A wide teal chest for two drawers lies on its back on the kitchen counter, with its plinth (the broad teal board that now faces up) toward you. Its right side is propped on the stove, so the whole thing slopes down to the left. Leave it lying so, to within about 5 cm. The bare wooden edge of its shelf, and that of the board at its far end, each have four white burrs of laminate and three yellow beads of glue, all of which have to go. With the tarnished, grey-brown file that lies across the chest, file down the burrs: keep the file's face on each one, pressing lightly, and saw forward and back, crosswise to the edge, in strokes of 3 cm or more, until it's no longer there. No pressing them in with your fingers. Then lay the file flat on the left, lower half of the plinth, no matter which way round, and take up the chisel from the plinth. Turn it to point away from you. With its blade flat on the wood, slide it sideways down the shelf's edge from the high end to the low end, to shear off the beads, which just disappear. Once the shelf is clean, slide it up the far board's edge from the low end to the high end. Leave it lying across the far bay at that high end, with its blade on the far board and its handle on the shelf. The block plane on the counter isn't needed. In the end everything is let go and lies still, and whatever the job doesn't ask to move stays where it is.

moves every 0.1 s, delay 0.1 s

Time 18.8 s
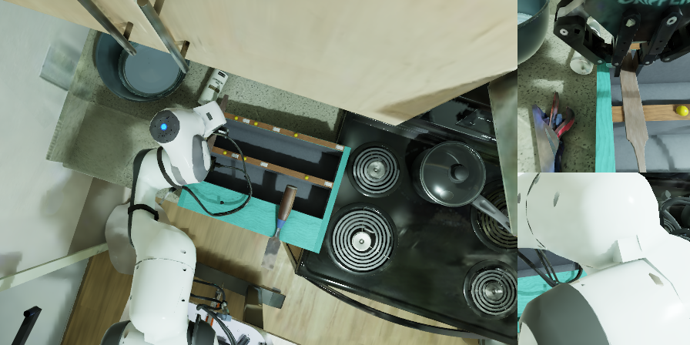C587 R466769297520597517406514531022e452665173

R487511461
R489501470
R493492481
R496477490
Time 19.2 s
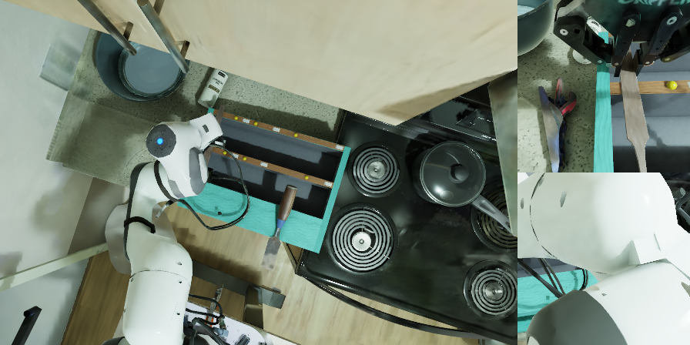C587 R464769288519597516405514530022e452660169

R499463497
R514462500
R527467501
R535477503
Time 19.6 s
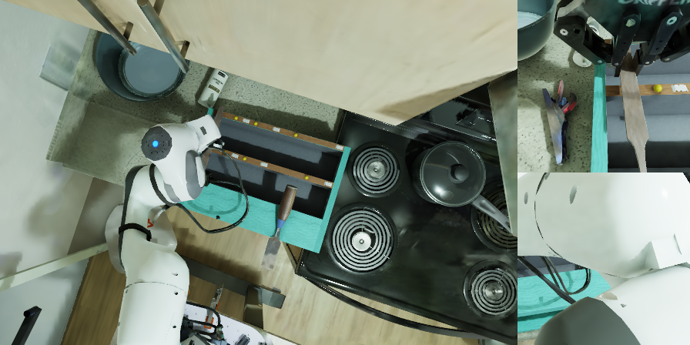C587 R465760287520597516406514531022e452657165

R542490498
R543500492
R537503490
R528508492
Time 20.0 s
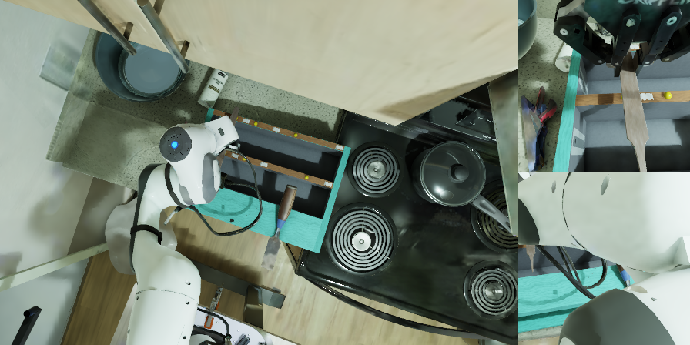C587 R479760284520597514406515532022e455655164

R520510497
R511511501501497500490
R505511504502497500490
R505509516502497500490
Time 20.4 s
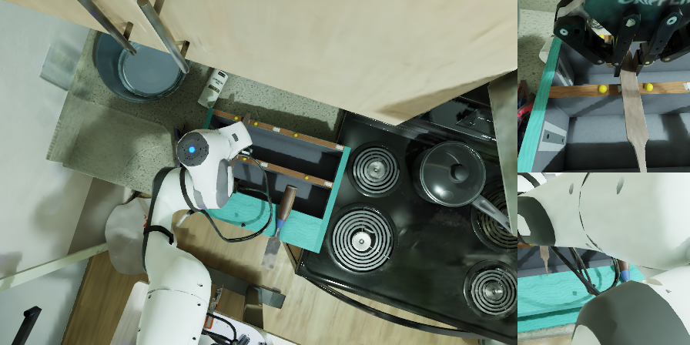C587 R484763281520597513406515532022e457656164

R508508526502497500490
R512507540
R516507552
R514506546
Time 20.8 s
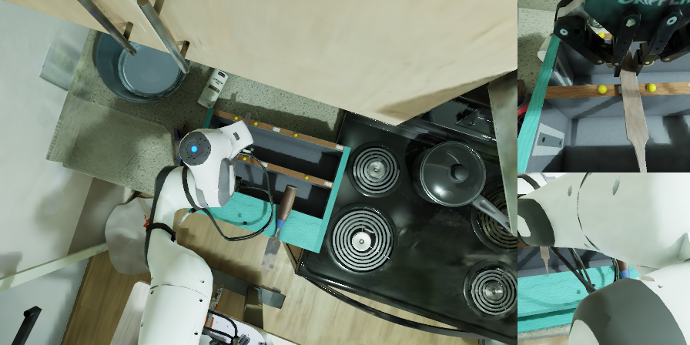C587 R485764286520597515406515531022e458658166

R511506536
R503505511
R496504490
R491504473
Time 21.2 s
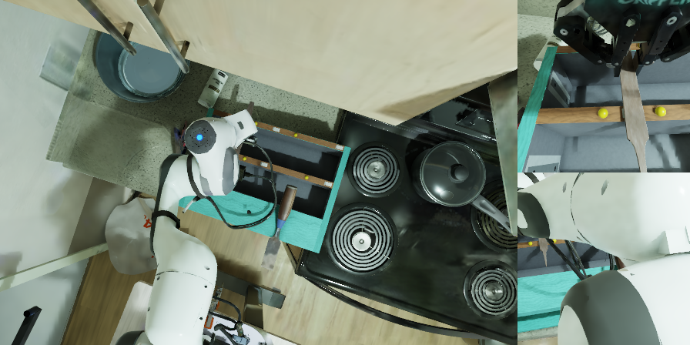C587 R487765291520597516406515531022e458661169

R487504460
R488504464
R492504473
R496504484
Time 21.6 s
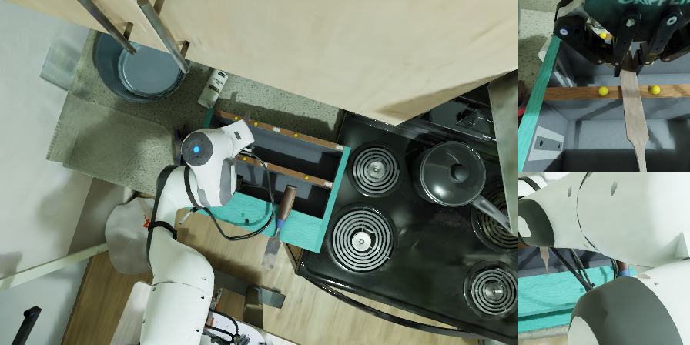C587 R484766282519597515405514529022e457657165

R503504507
R509504526
R510504529
R514504542
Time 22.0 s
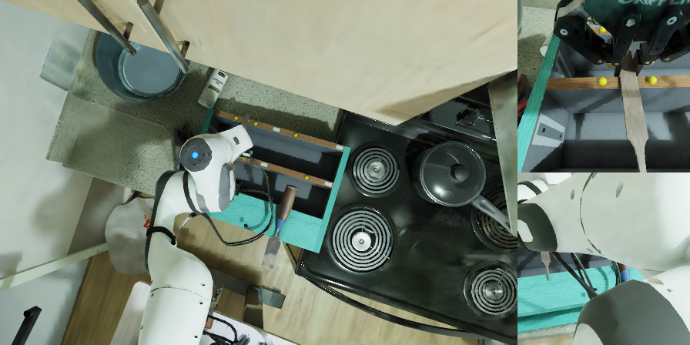C587 R484766282519597516406514530022e457657165

R516505550
R514505545
R510506536
R507506525
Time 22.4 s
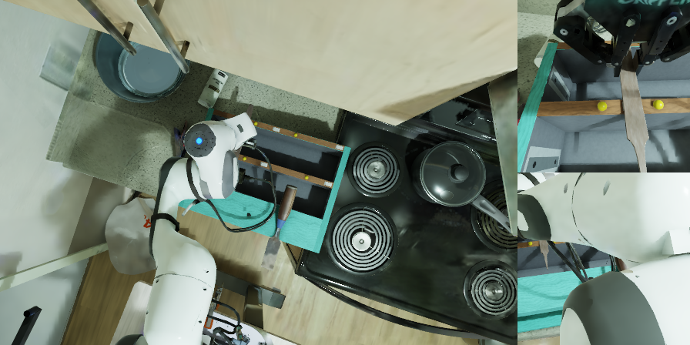C587 R487766291520597516406515531022e458661169

R501506503
R495507485
R495506483
R490507469
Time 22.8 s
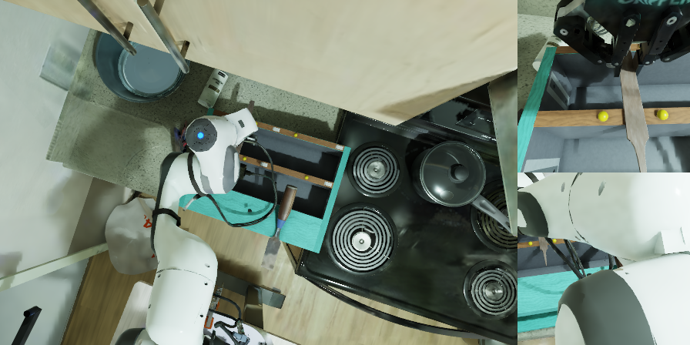C587 R487766291520597516406515531022e458662170

R487507458
R488506461
R491506468
R495507478
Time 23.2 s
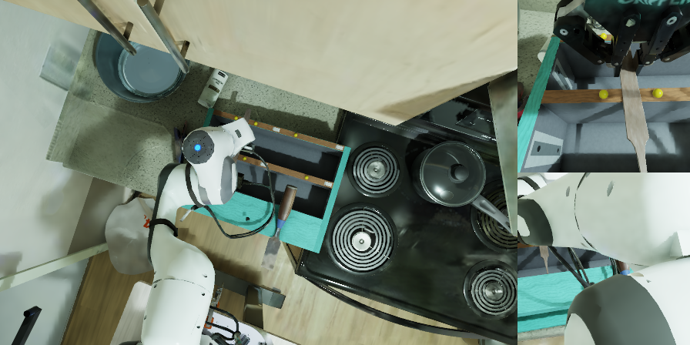C587 R484766284519597516405514529022e458658166

R502507500
R508507519
R509507521
R513508535
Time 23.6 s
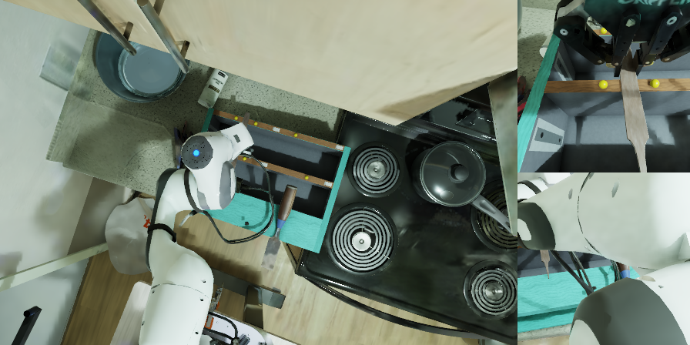C587 R484766283519597515405514529022e457657166

R517509546
R515509542
R510499534
R506490523
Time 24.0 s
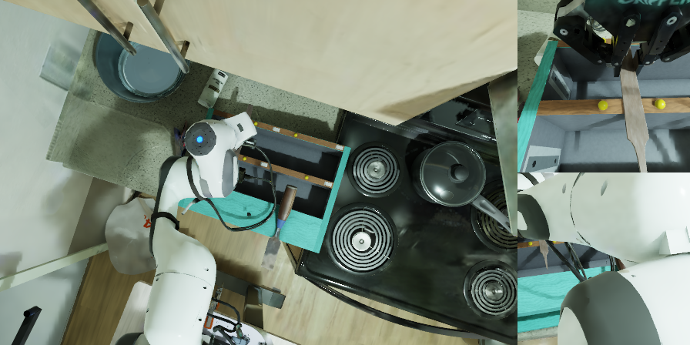C587 R487766291520597515406515530022e458662170

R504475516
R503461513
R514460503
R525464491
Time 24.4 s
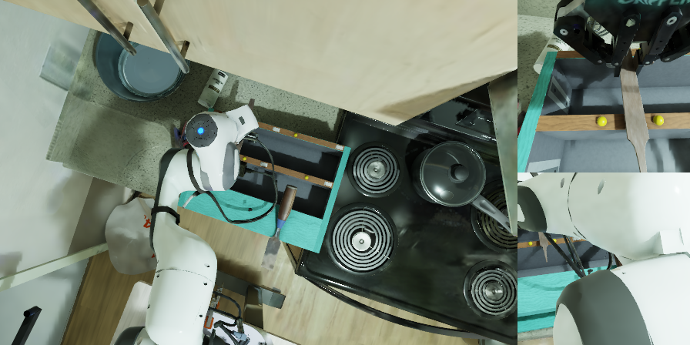C587 R488761293520597515406515530022e459663170

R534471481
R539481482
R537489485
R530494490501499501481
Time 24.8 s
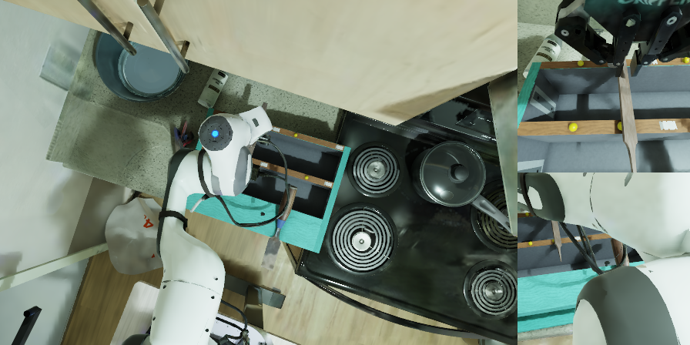C587 R499756289520597514406515531010e461660168

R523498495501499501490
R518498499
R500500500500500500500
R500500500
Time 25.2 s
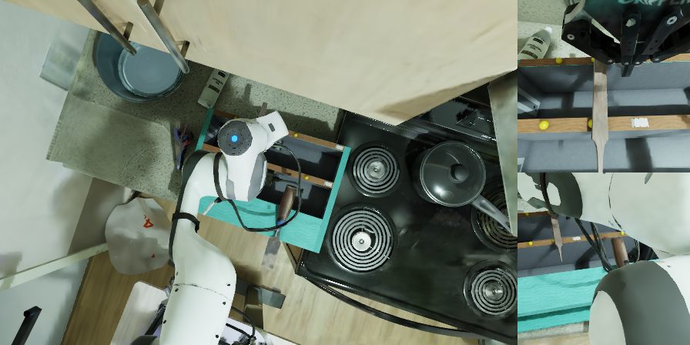C587 R505757286520597513406515531000e464660167

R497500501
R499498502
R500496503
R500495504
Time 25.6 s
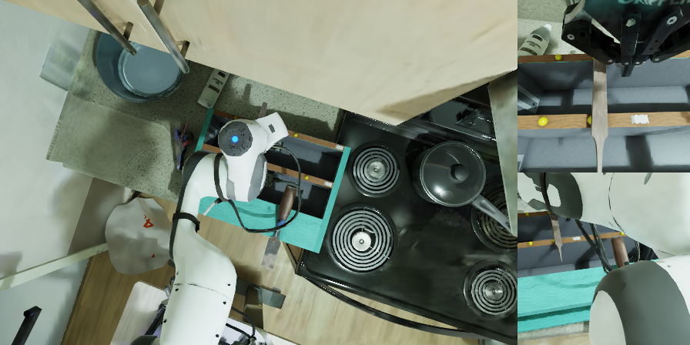C587 R505758286519597513406515531000e464660167

R500495504
R496492505504500507540
R491488507507500514540
R489488508509499518540
R490489508509498518537
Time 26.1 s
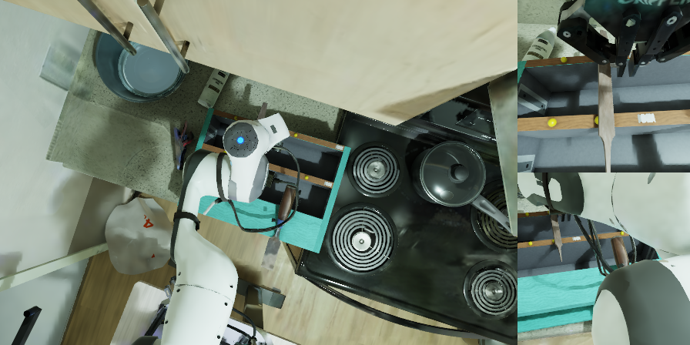C587 R502757287509598516405504532022e465659166

R491492507509498516528
R490496507508498514518
R489497507508498513509
R489498507508499513500
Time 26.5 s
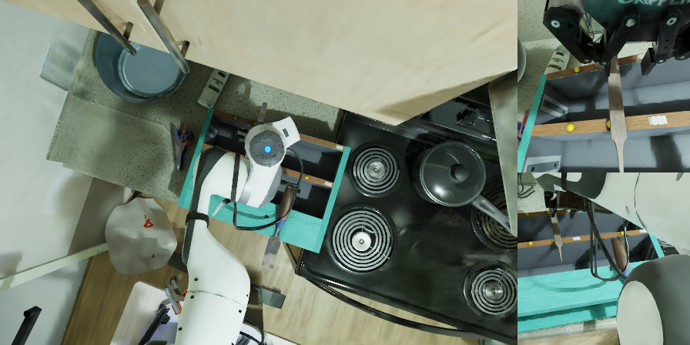C587 R499756288493597522406486531050e469659164

R491499506507499512500
R495499505506499508500
R499499504504499504500
R500500505503499501500
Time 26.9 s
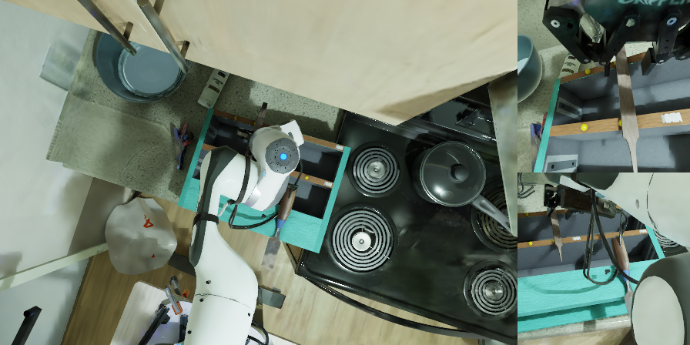C587 R497755288483595526408476530050e471659163

R500500505
R500500505
R501500505
R501500504
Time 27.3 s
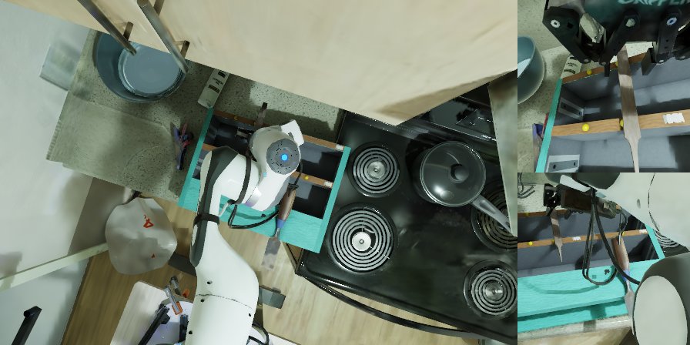C587 R496755289483595527408475529050e472659163

R502501502
R501501501
hold
hold
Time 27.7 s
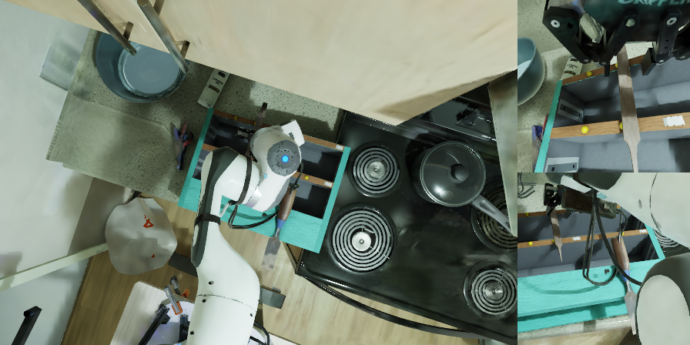C587 R497755289483595528408475529050e472659163

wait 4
R499505501
R498510502
R497515503
R496519503
R496518503
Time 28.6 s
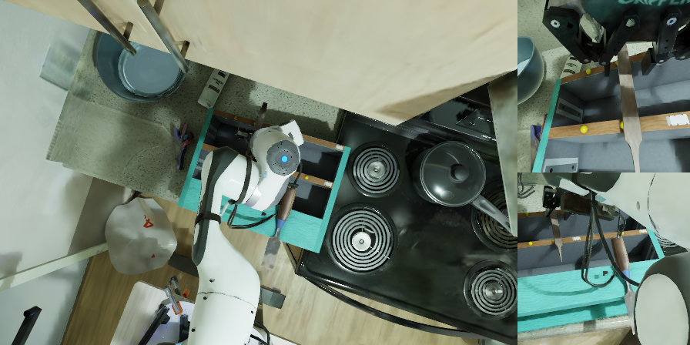C587 R496758290483594528408475529050e473660164

R496516503
R497509503500500500481
R498504502500500500481
R498501501500500500485
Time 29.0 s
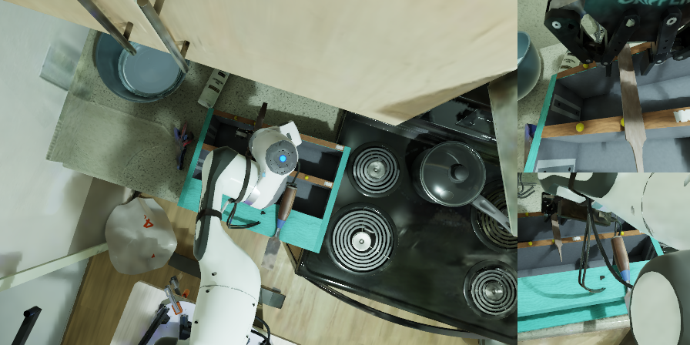C587 R496763290482594528408474529036e473662165

R499499501500500499495
R499499501
hold
hold
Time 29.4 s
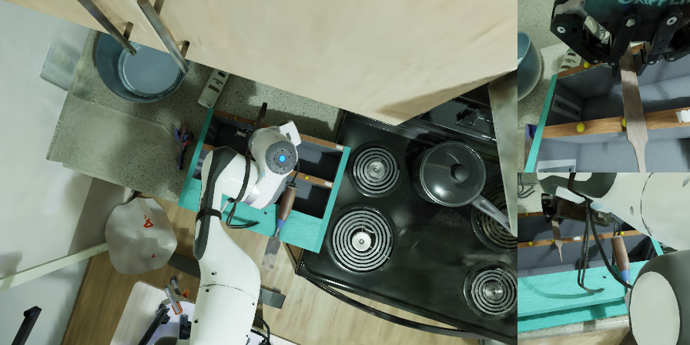C587 R495762291482594528408474529030e473662165

hold
R502500499
hold
hold
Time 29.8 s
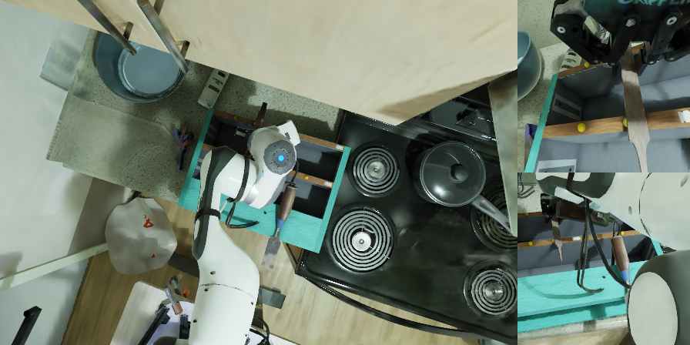C587 R495763291483594528408475529030e473662165

R501499500500500500469
R500499500500500500469
R500499500500500500473
R500499500500500500478
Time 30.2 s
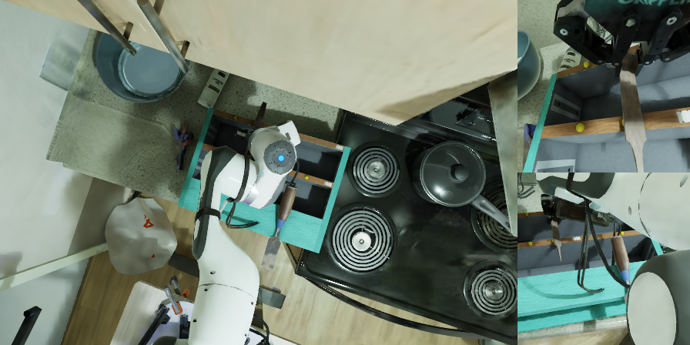C587 R495763291483594528408475529022e472662165

R500499500500500500478
R500499500500500500478
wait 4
R501487500499500498490
R501476500499500496490
R507468498497500491490
R511464494495501487490
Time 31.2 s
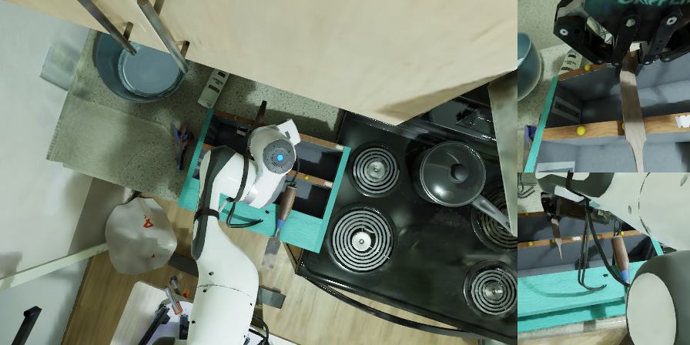C587 R496759292486595529407478528022e471661165

R517473491492502483490
R521484489491502481490
R525494488490502479490
R525500489491502480490
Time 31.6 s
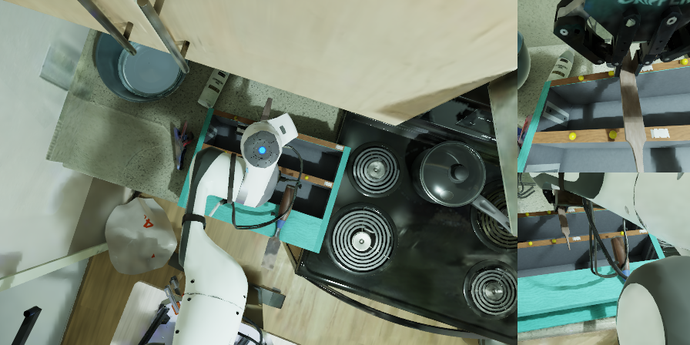C587 R502752290504597523404498528022e467658164

R520501491492503484490
R515505494495503490490
R511508495496502495490
R509511496497502497490
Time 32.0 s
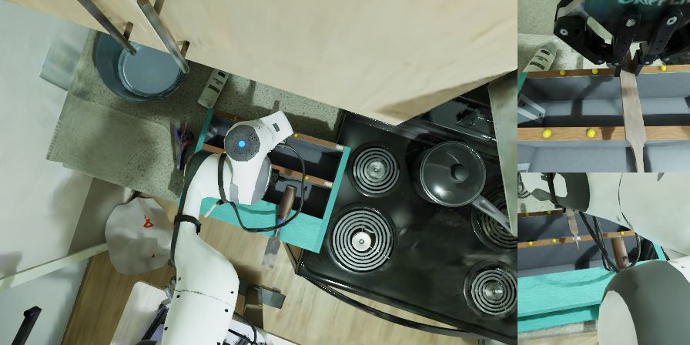C587 R506752289517597519405511529022e464658165

R509514496497502498490
R508515497497502498490
R506515498498502498490
R506514499498501498490
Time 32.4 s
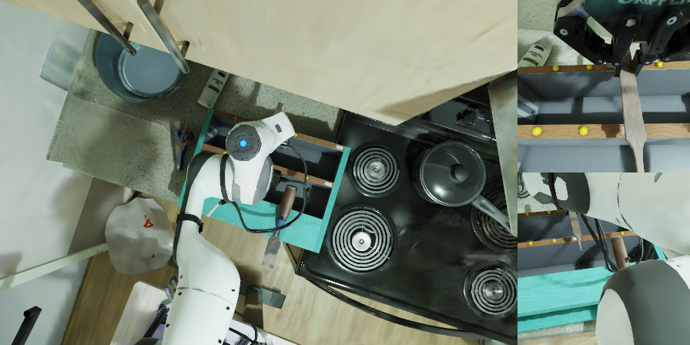C587 R508755287518597517405513529022e465659166

R504511500
R504508501
R503506502
R503504502
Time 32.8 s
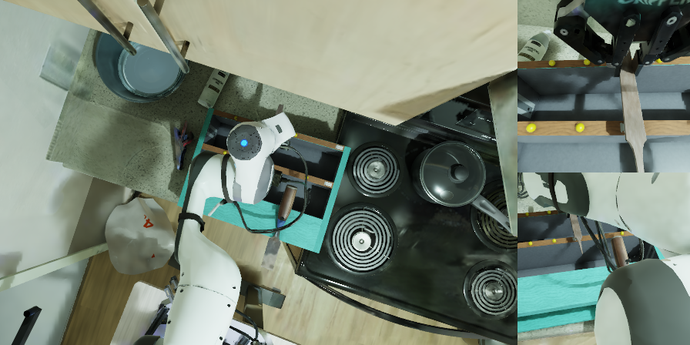C587 R509756287519597516405513529022e465660166

R503504502
R503504502
R502504502
R501503503
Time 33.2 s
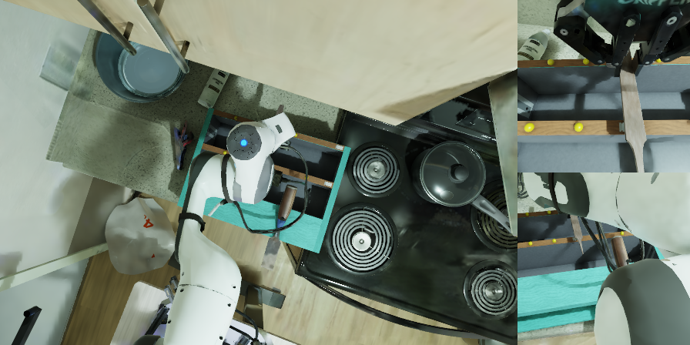C587 R509757287519597516405514529022e465660166

R501502503
R501500503
R501499502
hold
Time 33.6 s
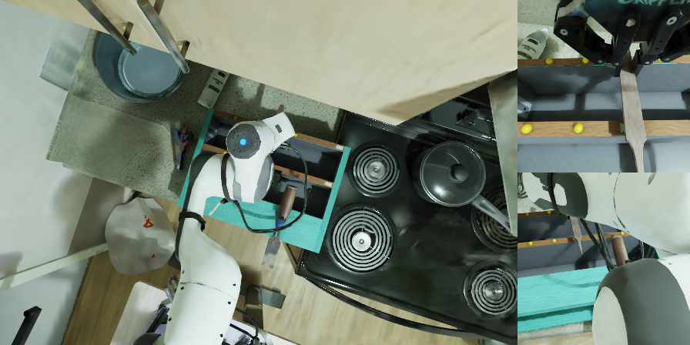C587 R509757287520597516406515530022e465660167

hold
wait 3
R500505499
R501510498
R497512487
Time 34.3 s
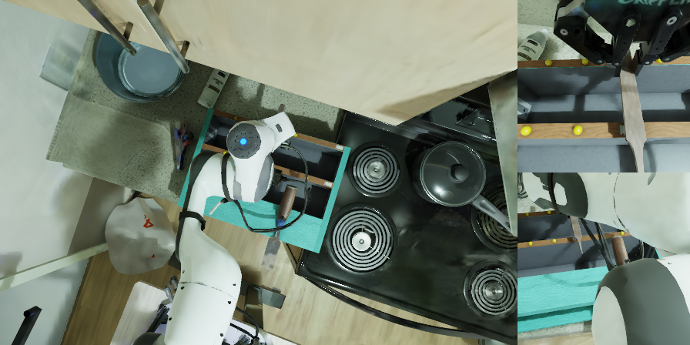C587 R509758287520597516406515530021e465660167

R494512476
R489510463
R485505451
R486503454
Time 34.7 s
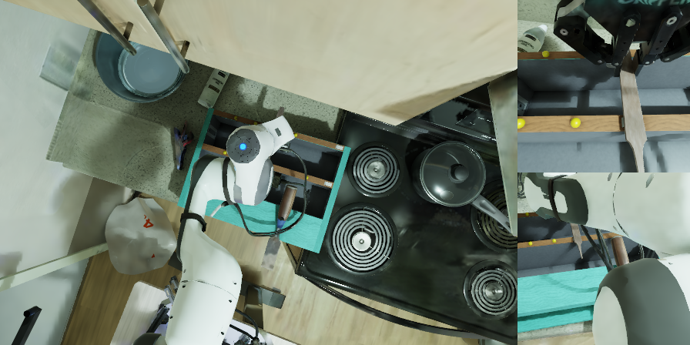C587 R509761285521596517406515530022e465659166

R488503460
R495502483
R502502504
R507502522
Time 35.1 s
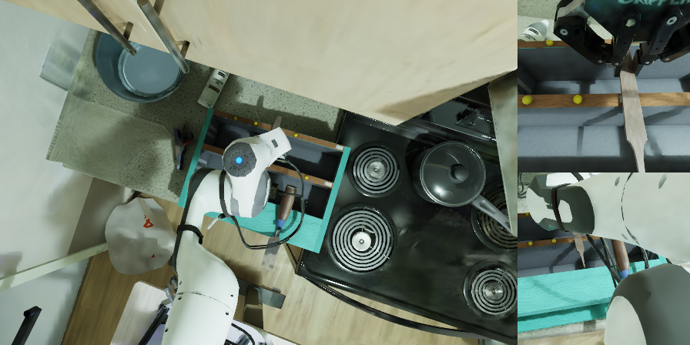C587 R507761280520596517406515530022e464657163

R512503535
R510504530
R506505521
R502504511
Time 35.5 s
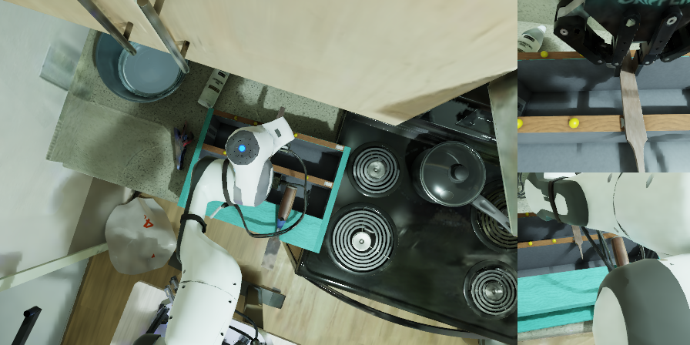C587 R510761288522596518406516530022e465661167

R495504489
R489504471498500502490
R488504468498500502490
R484505455498500502490
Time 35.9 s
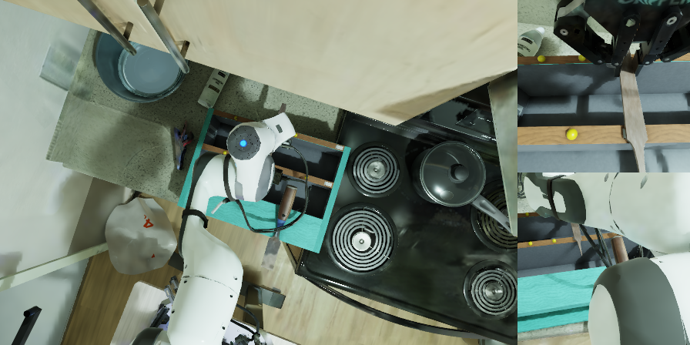C587 R510761288522596518406516530022e465661167

R481505445498500502490
R483505450498501502490
R486505457497501502490
R489505467
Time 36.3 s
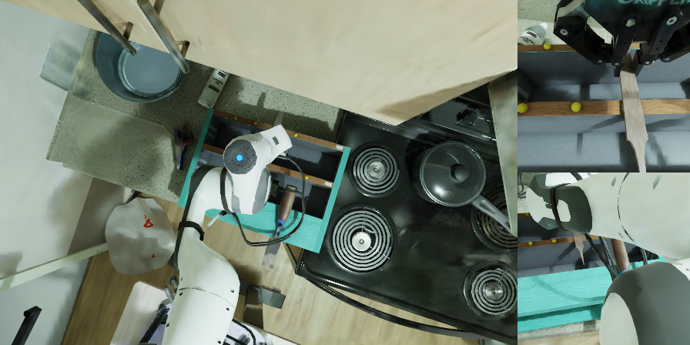C587 R508761280521596518406515530022e464656163

R497505490
R503506509
R504505512
R508506524
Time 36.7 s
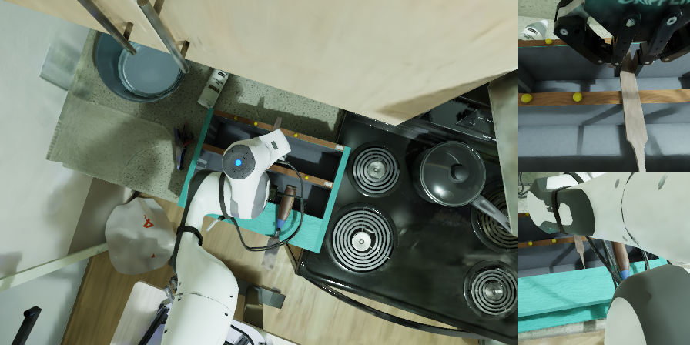C587 R508762280521596518406515531022e463656163

R511506533
R509506528
R506507520
R502507510498499502490
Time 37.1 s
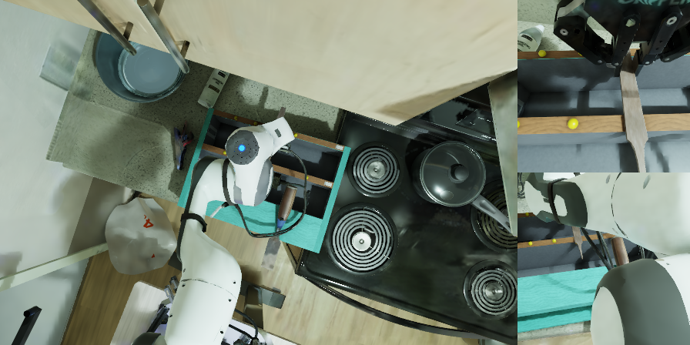C587 R511762288522596518406516531022e465661168

R495508488498499503490
R489508470498499503490
R488508468498499503490
R484509454497499503490
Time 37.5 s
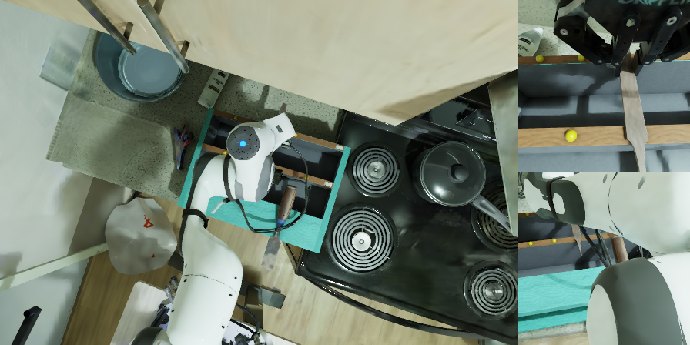C587 R511762288522596519406516531022e465661168

R481510443497499503490
R483510447497500503490
R484500455496500502490
R487490466496500502490
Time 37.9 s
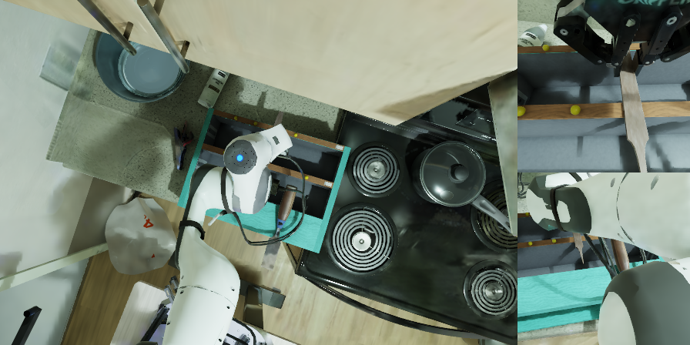C587 R508762281521596519406515531022e463656163

R489472474497500502490
R491454480497500501490
R507445483
R521442485
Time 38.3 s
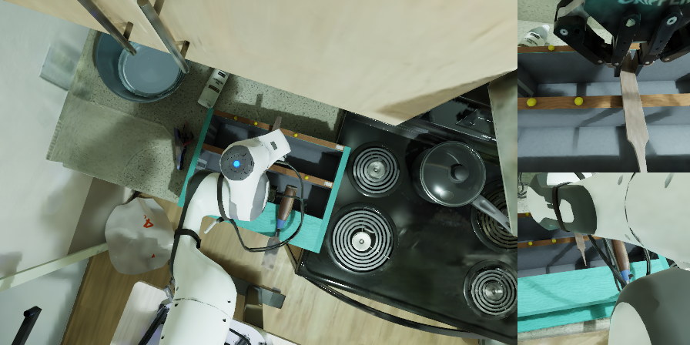C587 R507754278522596518406515531022e463653159

R534454484498499502490
R541469482498499503490
R538483482497498503490
R537490481497498503490
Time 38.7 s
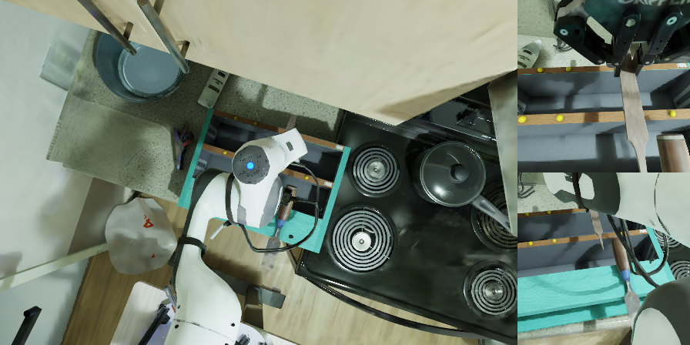C587 R520742275523596518407517533022e464650155

R535492482498497503490
R531493484498497504490
R534497484498497504490
R536500483498497504490
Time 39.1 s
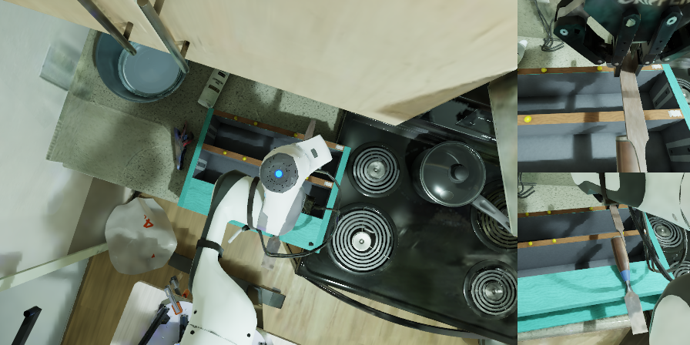C587 R532740271523596517407517533022e467651154

R533503485498497503490
R531514485498497503490
R528523485499497503490
R523526487499497503490
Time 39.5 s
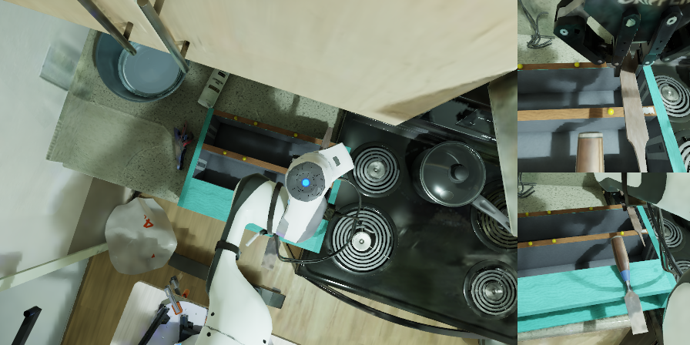C587 R543742266523596515407517532021e471652155

R520528491500497503490
R516528494501497503490
R510524497501497503490
R505519498501497502490
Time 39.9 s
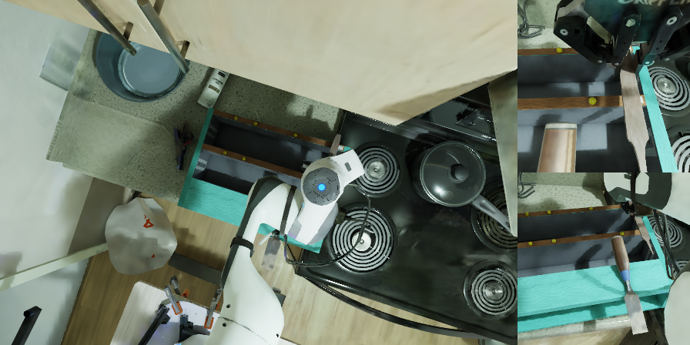C587 R549750263522596514407517532021e474654156

R504514508501498502490
R505510518502498502490
R508507530502498502490
R511506540502498502490
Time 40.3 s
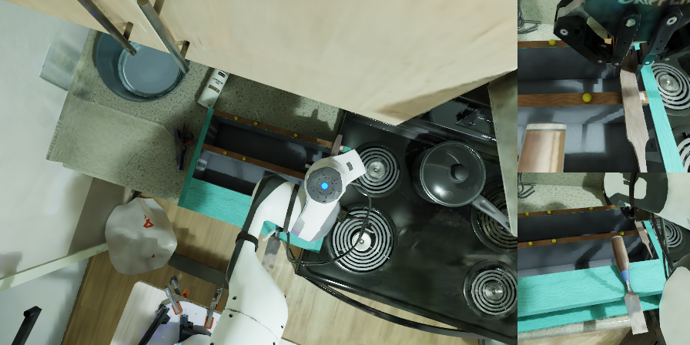C587 R551754266523596515407517532021e476658160

R508505533501498503490
R505504522500498503490
R497503498499498504490
R491502477499498504490
